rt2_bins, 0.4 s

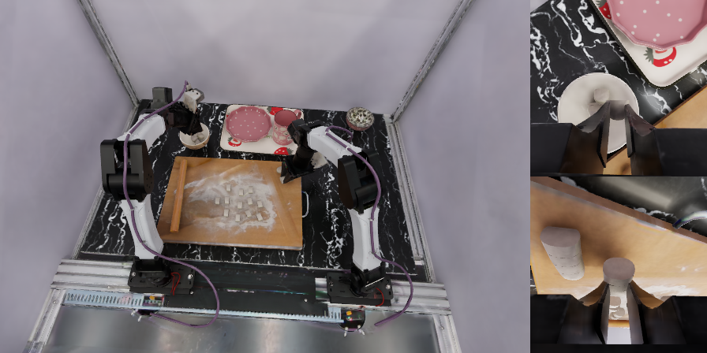R 357 -73 48, -7 13 -99, -92 -39 1, 18. L 525 264 114, 61 -49 -63, -61 -79 3, 17. Camera -162 1 934, 51 0 -86, 4 -100 2

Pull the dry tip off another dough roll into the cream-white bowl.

0 128 128 125 128 128 128 255 128 127 118 128 127 127 255
